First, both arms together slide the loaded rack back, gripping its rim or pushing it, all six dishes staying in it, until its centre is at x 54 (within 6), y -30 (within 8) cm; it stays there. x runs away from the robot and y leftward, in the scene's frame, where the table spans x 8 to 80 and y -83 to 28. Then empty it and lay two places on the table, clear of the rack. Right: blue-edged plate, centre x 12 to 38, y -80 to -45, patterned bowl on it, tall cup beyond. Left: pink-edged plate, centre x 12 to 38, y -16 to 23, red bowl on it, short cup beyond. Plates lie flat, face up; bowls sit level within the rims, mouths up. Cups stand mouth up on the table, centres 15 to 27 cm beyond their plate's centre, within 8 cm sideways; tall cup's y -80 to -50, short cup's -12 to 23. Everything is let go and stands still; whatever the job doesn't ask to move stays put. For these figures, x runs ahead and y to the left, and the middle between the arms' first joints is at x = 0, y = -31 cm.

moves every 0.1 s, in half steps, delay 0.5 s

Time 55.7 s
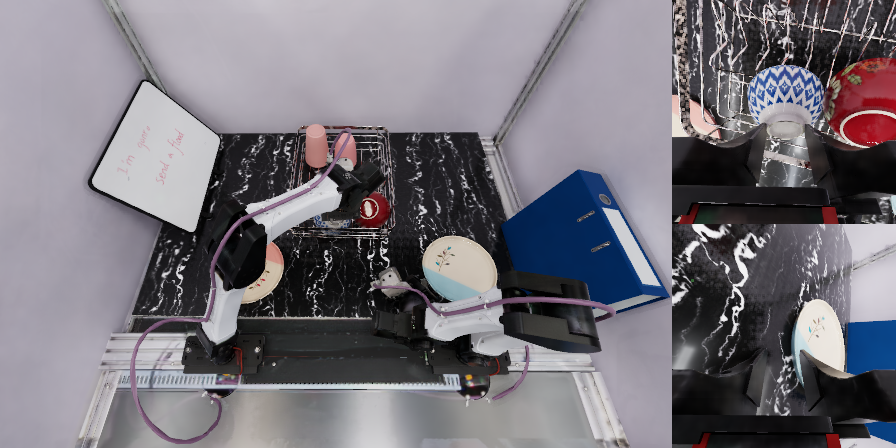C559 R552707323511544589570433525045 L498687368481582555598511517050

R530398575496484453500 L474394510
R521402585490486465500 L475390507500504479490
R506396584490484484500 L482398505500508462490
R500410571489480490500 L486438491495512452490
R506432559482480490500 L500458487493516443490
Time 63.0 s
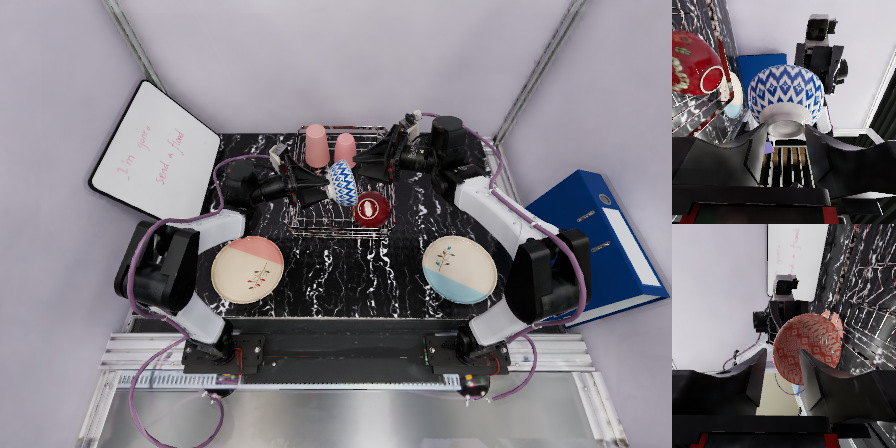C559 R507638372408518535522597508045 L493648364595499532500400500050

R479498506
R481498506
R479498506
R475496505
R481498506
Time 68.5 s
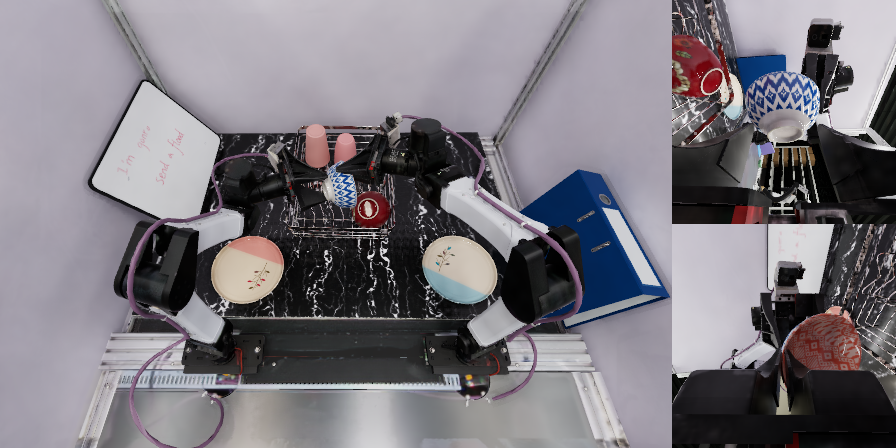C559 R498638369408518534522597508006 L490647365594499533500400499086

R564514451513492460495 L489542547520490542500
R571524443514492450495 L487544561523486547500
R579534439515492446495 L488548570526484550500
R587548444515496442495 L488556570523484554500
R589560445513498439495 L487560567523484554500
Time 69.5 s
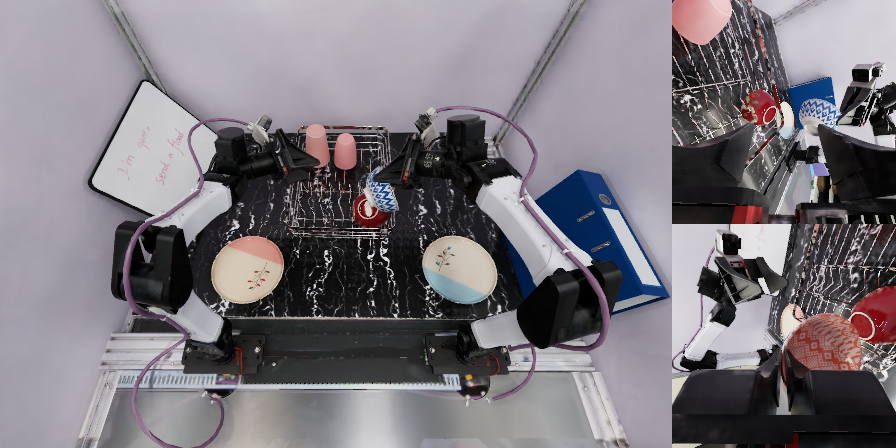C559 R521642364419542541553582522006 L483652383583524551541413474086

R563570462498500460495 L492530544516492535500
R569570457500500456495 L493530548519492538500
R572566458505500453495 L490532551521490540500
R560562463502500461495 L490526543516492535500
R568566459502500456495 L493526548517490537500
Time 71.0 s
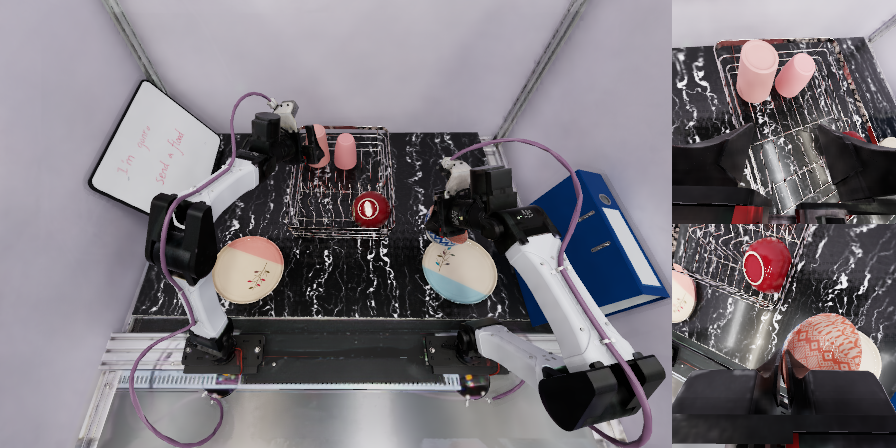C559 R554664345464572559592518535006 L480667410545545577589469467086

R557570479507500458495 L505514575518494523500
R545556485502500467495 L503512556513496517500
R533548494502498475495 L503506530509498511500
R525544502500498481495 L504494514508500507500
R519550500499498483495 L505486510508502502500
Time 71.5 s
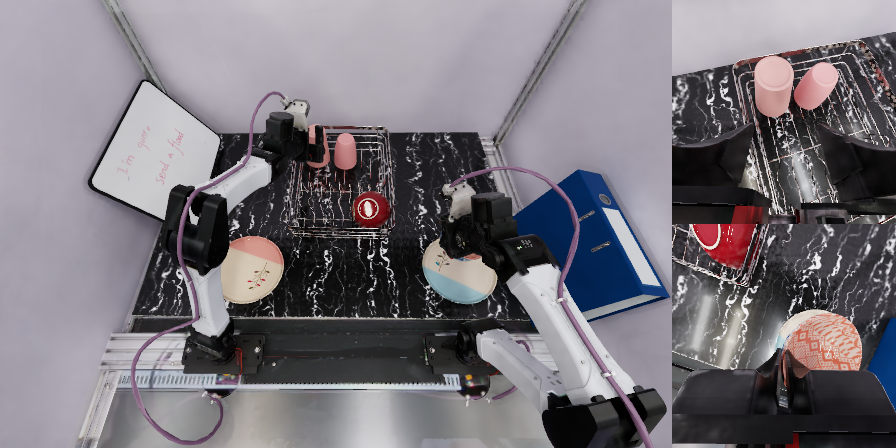C559 R564674339480574564594497533006 L479672419533543584594489469086

R518548497496500486495 L508488509508502502500
R515540499498500487495 L508490507506502502500
R515532499497500489495 L508490507
R513530498497500489495 L507494504
R514532496497498489495
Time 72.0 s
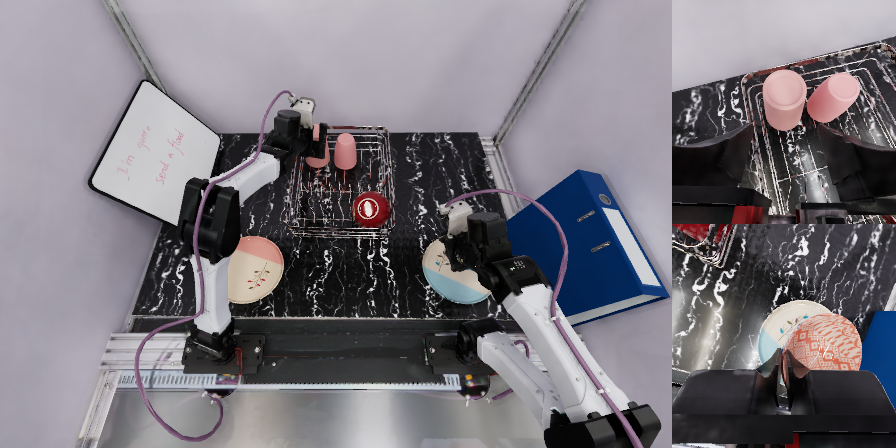C559 R570683337489573567593484533006 L479675427527542587596497471086

R514534496495498488495 L498508499
R512532495495498490495 L498510499
R512524495495500490495 L498508499
R512520495495500490495 L498506499
R512518495493500489495 L498504499
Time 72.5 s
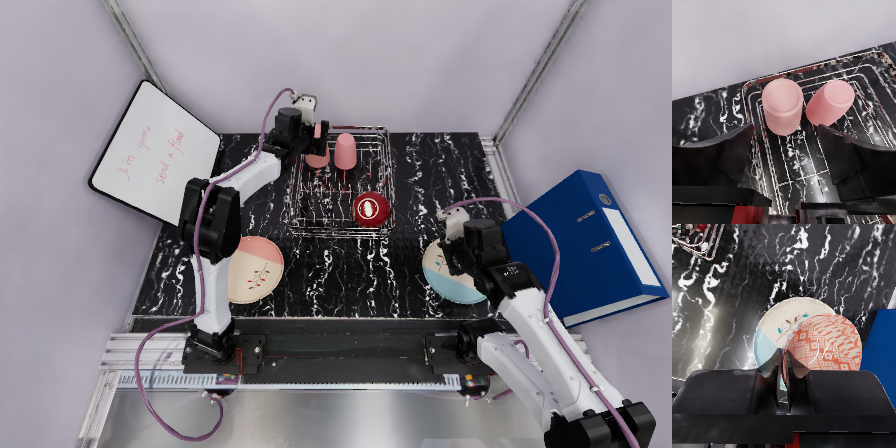C559 R571688337491573568593481532006 L480672428528539588595499470086

R511518493493500489495
R511518493492500491495
R509518492492498491495
R508516494494498494495
R506510496
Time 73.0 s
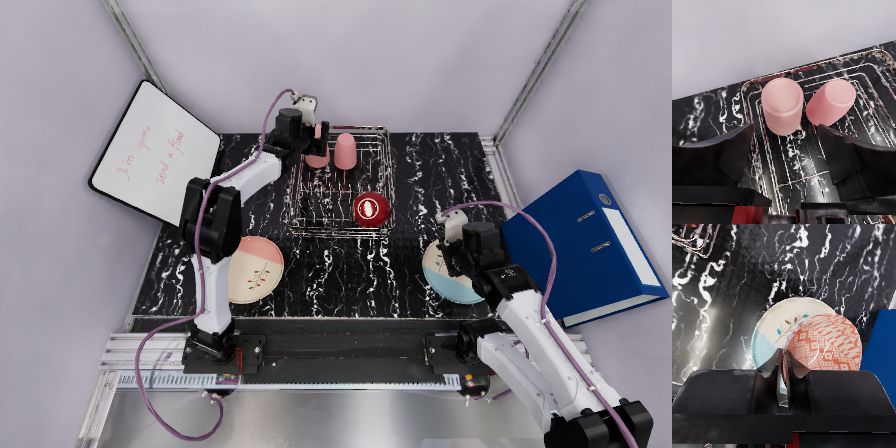C559 R571689337491572569592480533006 L480673428528539588595499470086

R503504497
hold
hold
hold
R503512499 L501508511
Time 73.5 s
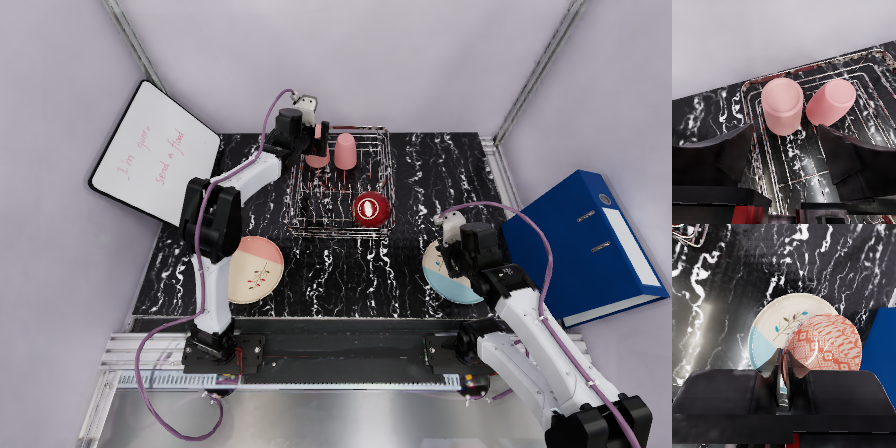C559 R572691336493574567591478534006 L480673428528539588595499470086

R503522499 L503514522
R504536499 L508522540
R503538503 L510524547
R502528507 L508518540
R498518512505500504495 L504514533497500501500
R496510513507500504495 L500508527
R494508513507500504495 L500504527
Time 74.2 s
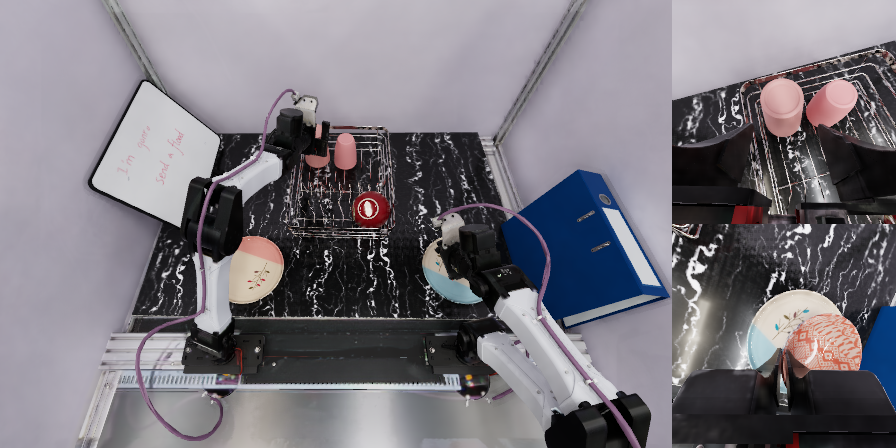C559 R572694336494575566591477535006 L481675430528539588595499470086

R494508511505500504495 L497508522
R495508509 L496510518
R495506509 L494512517
R496508507 L494510517
R496508507 L494508519
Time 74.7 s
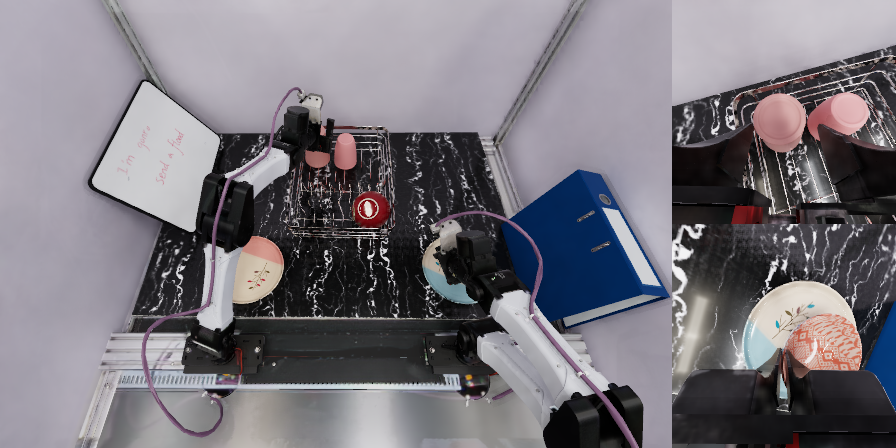C559 R574700335495576565591477534006 L484678438528539588595499470086

R496508507 L493506515
R494508504 L492504510
R496506501 L492502504
R494506498 L491498503
R497506497 L492496504
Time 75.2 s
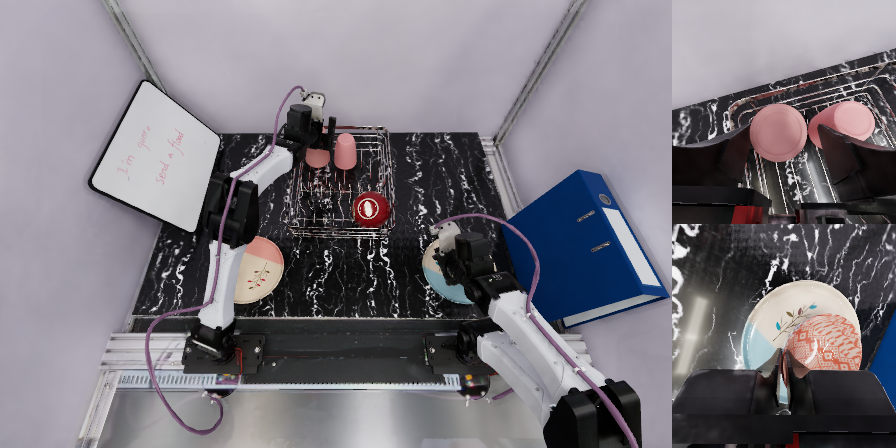C559 R573702335495575565591476534006 L485680441528539588595499470086

R495506496 L492496504
R497506497 L493496502
R495506496 L496500501
R497506495 L498504499
R497506495 L503504499
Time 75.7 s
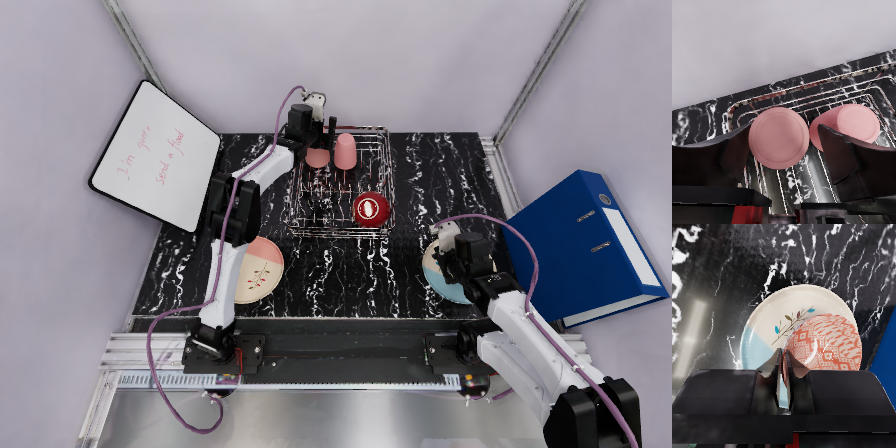C559 R573702337495574567591476534006 L485681442527540587595499470086

R497506495 L504502499
R497506495 L503500499
R497506495
R497506495
R497506495
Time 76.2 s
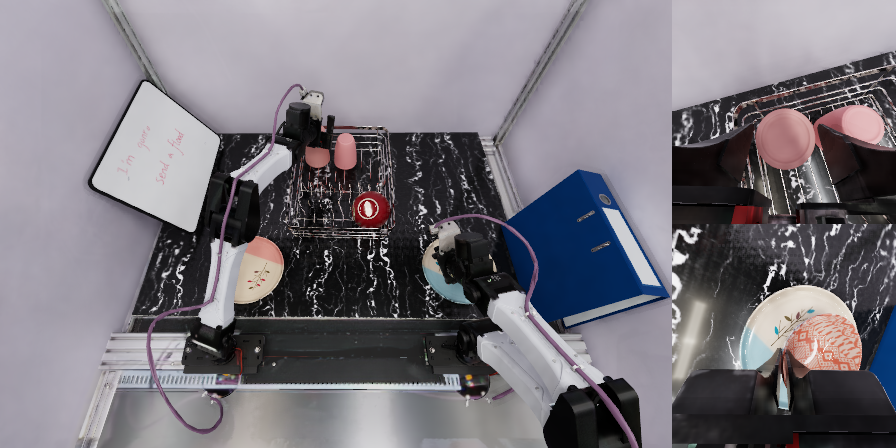C559 R573702337495574567591475533006 L484681442527540587596500471086

R497504495
R497504495
R497504495497500501537 L500500500500500500460
R497504495497500501537 L499500502500500500460
R500486494497500501532 L499500502500500500460
R503460497 L499500502500500500460
R504428499 L499500502500500500460
R503396505508502501500 L499500502500500500460
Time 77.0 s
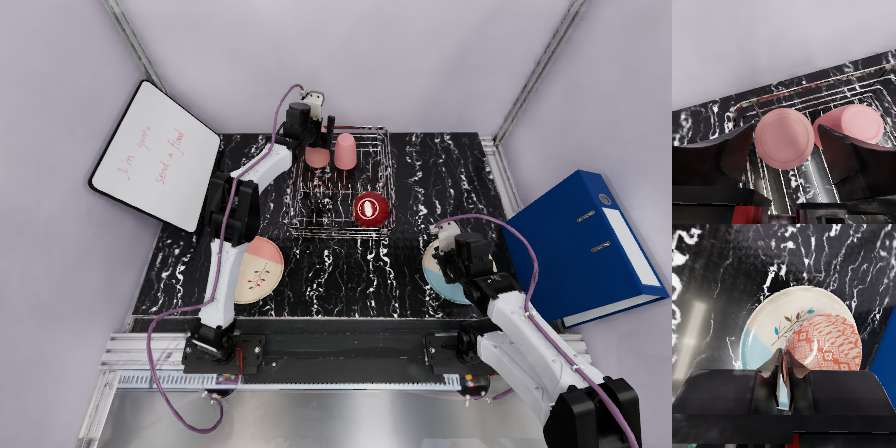C559 R573702337495574567591476533007 L484681442527540587595500470081

R491388529508504515500 L499486497
R483400541504508527500 L498474493
R474422553498510537500 L499446483
R466434560497510543500 L498418474
R461438561500508544500 L497392465
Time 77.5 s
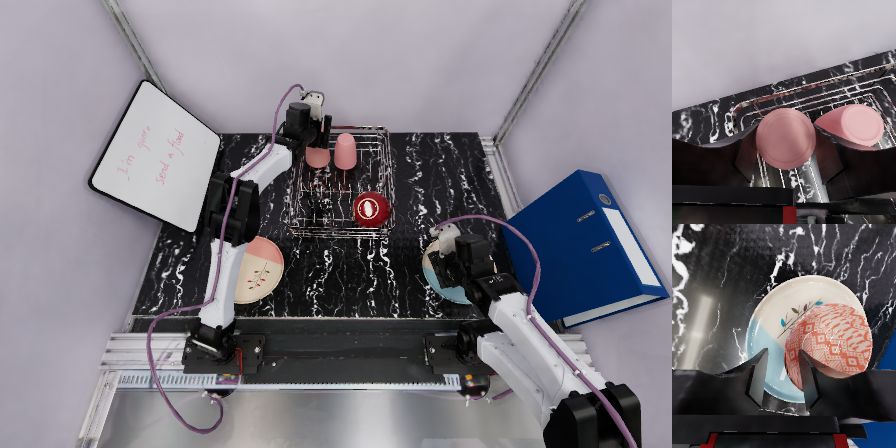C559 R572699334492576565592480535041 L484681442527540587595500470066

R460432565507508544500 L497366457
R465428562513508538500 L500350462508500494490
R465422570514508540500 L498346447509498480490
R463420576514510542500 L497358432507496465490
R472428567514508534500 L498390434505496466490
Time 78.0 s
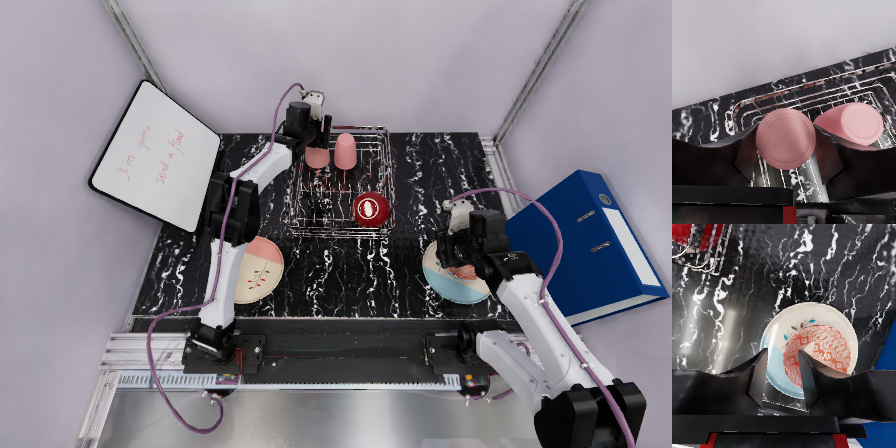C559 R569688341483576563596498528041 L483681441527543586595500470066

R468424572515508537500 L504420428500496456490
R466420573517508539500 L506438435500494449490
R462412584515512545500 L506458428496494442490
R460408590516512549500 L505450432498492436490
R460404592515514551500 L508428444503492432490
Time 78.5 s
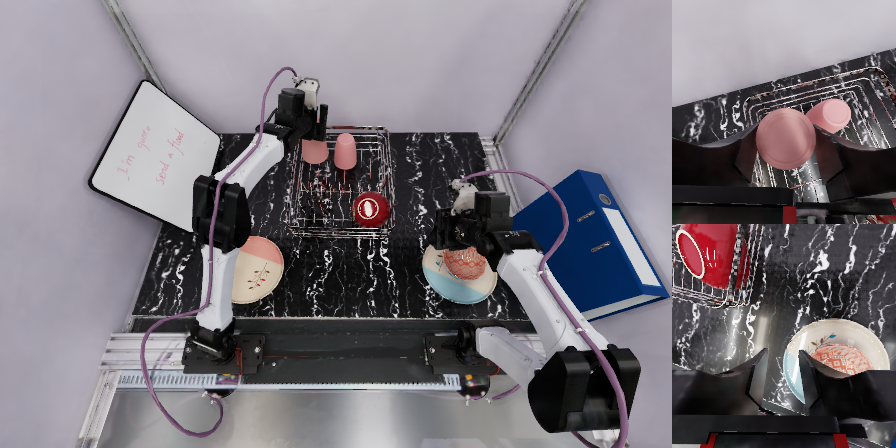C559 R562682349469572562595523521041 L482666433529544585595495471066

R460402592517514552500 L512416451506490428490
R460400592517514552500 L517414455506492428490
R460398590517514552500 L519420456504492428490
R460398590516514554500 L519426456502492429490
R458396590516514554500 L518430457502492429490
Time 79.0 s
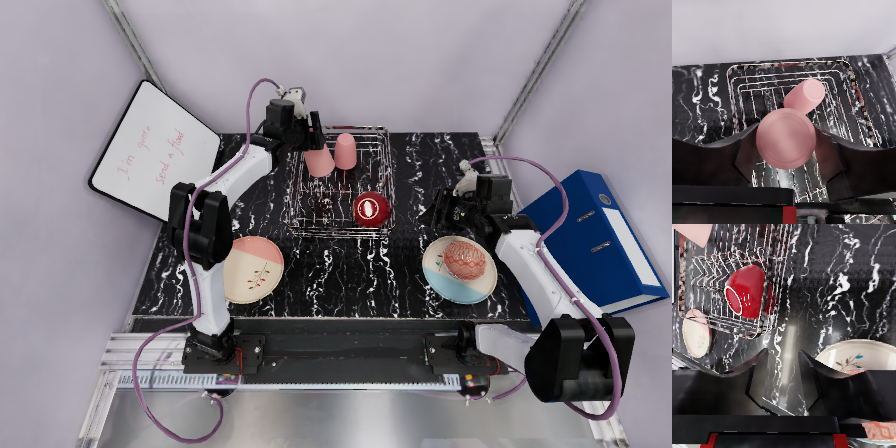C559 R556676359456563564587547513041 L482665420536544582592469476066

R458394590516514554500 L517430459502492429490
R458390590519514552500 L517426461502492429490
R456388589521514553500 L518426464502492429490
R451386585521512553500 L518424464502492429490
R451386585521512553500 L521424467504492430490
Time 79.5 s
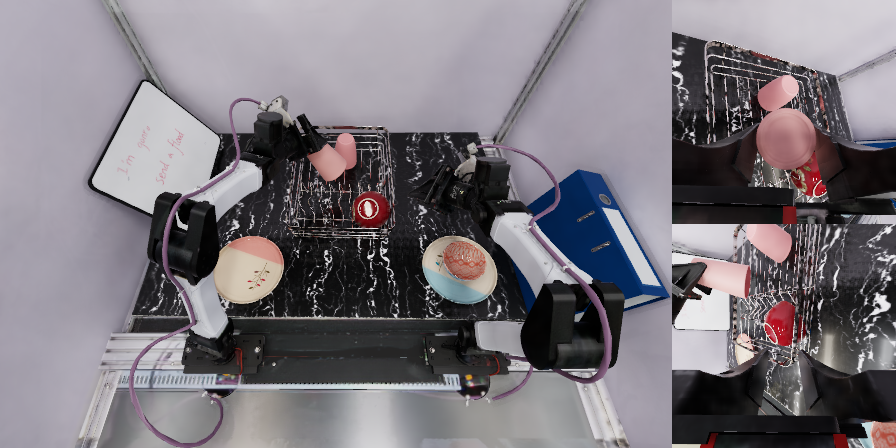C559 R548667372446549569569572503041 L484661412544534583577438484066

R453382586521514553500 L525424468504492430490
R454384582521514551500 L526424477503494432490
R459388575521516547500 L528426480504494436490
R464396566521516540500 L524430485506494443490
R466408552520514530500 L518446489505494453490
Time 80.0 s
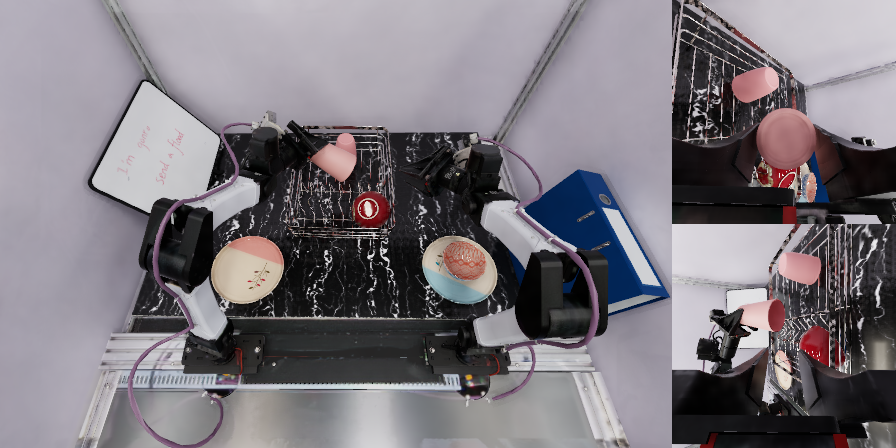C559 R541658386441531574540591494041 L486659407549523584549413495066

R468418540521512519500 L514460490502494461490
R471428531520510511500 L511472493502494469490
R475436525521510507500 L509486492500496475490
R477442524520510504500 L509494492499496479490
R481446525518510504500 L507496492498496480490
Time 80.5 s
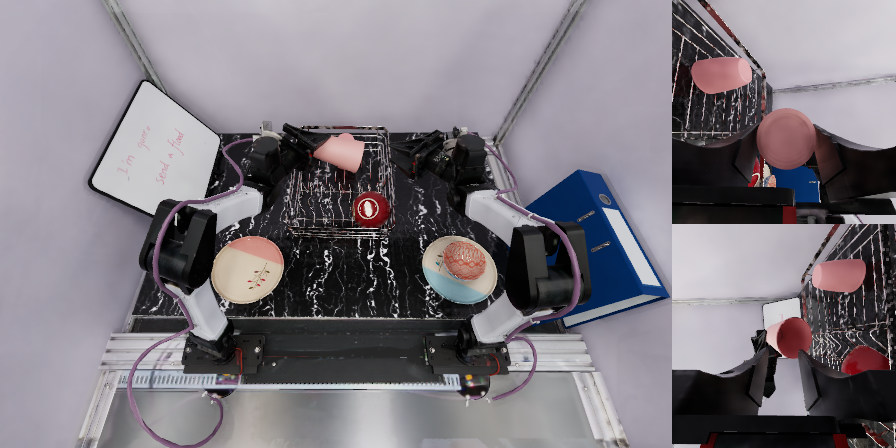C559 R533651396439517577516598491041 L490652405551510585522402498066

R482448524518510502500 L507494492500496481490
R480446523518508502500 L507494492500496481490
R485446520518508502500 L505496491501496484490
R489448520519508500500 L503498490500498487490
R494450519519508500500 L503498490501498490490
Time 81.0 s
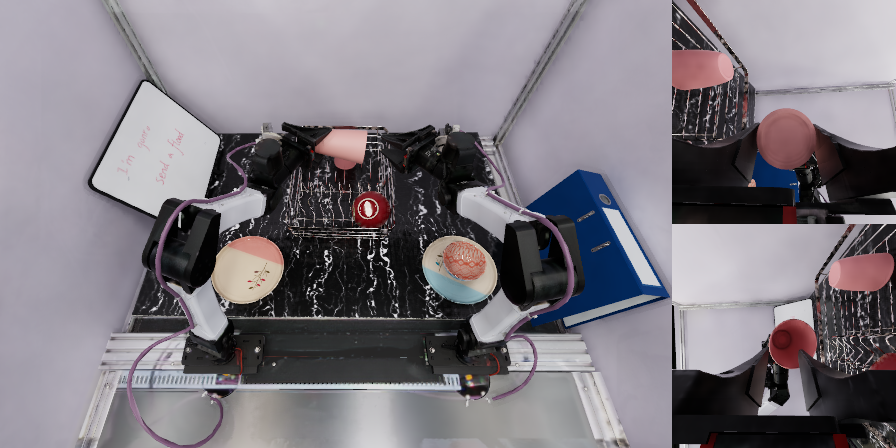C559 R528647399439512579509599492041 L492648405551503586508400499066

R496450518519508500500 L501496490502498492490
R494450517519506500500 L501496490502498494490
R495450515519506500500 L501498492
R496454513519504500500 L502494494
R499470508513504498500 L499490496
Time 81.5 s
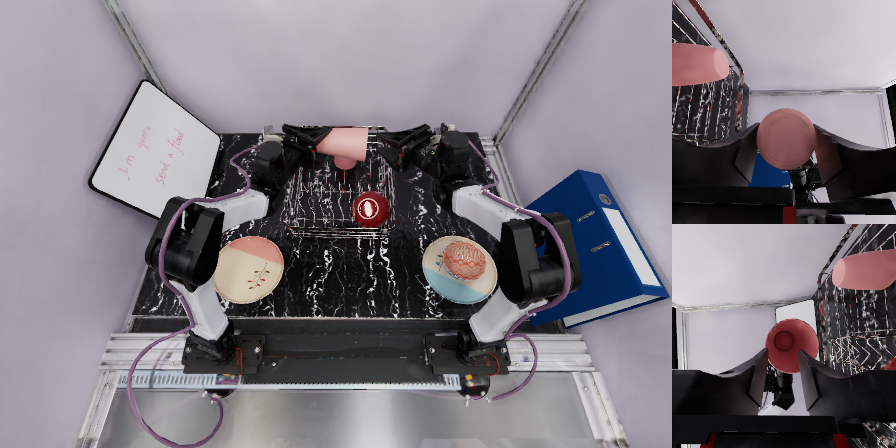C559 R525647400440511579507599491041 L493647405550501587502400500066

R501488504507502498500 L499490497
L499494497
R501504498 L499494497
R499504497 L499494497
R499504497 L501494498
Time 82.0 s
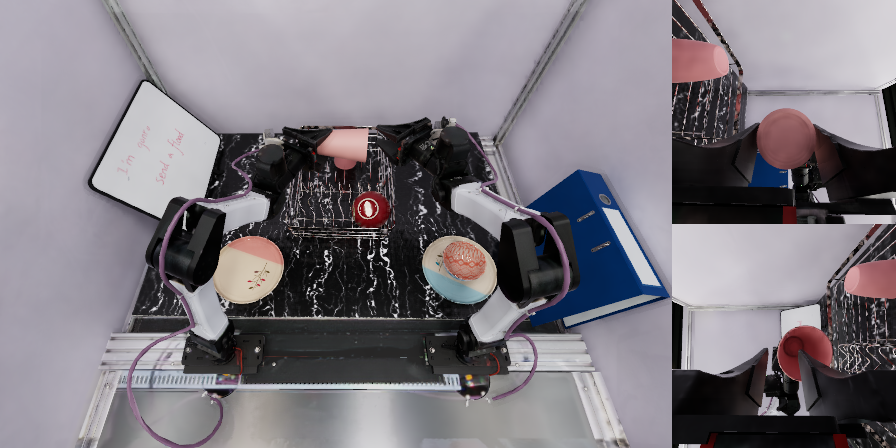C559 R525641402442506581506600497041 L493648405549500587499400500066

R499504497 L501494498
R499504497 L501494498
R499504497 L501494498
R501504498 L501494498
R500504500 L498494499
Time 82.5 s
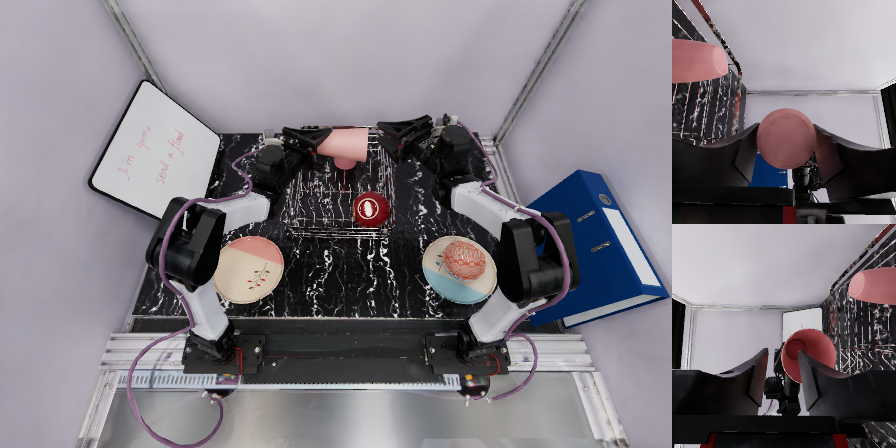C559 R525640402443504582507600500041 L493648404549499587499400500066

L498494499
R500504500 L500494500
R500504500
hold
R500504500
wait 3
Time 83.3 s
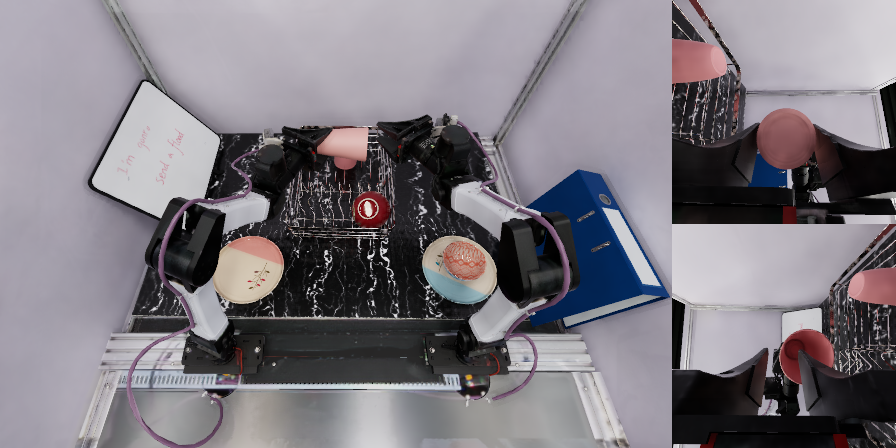C559 R525640402443504582507600500041 L493647404549499587499400499066

R486502504
R474500508499502502500
R463498509
R461492510
R469484511
R484482512503506505500
R488486511501506504500
R488490511
R486488510
R484484510
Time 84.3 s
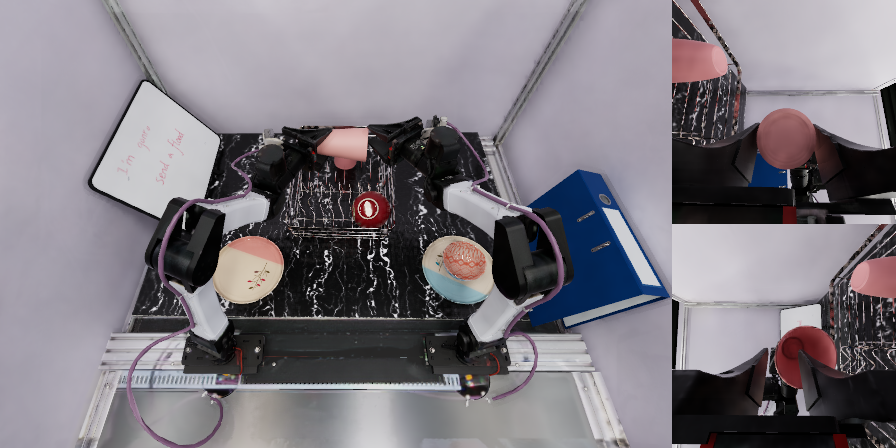C559 R519642402441505581507600499041 L493647404549499587499400500066

R483486507
R489486507
R494490506
R500490506
R502490507
